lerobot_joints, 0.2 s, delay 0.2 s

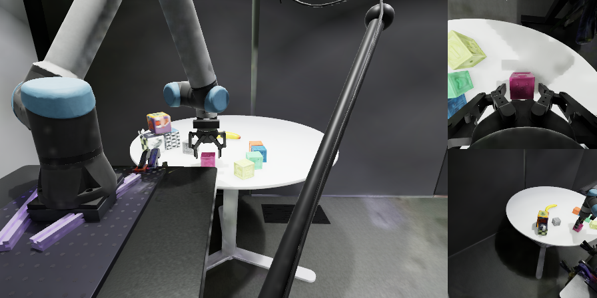R joints -225 -56 125 -159 -90 132, 434 -246 48, 0 0 -100, -5 100 0, 76. Camera -507 -319 436, 93 1 -36, 1 -100 0
{"j1.pos": -224.9, "j2.pos": -55.9, "j3.pos": 124.5, "j4.pos": -158.7, "j5.pos": -90.1, "j6.pos": 132.3, "grip.pos": 89}

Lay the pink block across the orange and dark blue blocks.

{"j1.pos": -225.0, "j2.pos": -54.4, "j3.pos": 124.4, "j4.pos": -159.9, "j5.pos": -90.1, "j6.pos": 132.2, "grip.pos": 90}
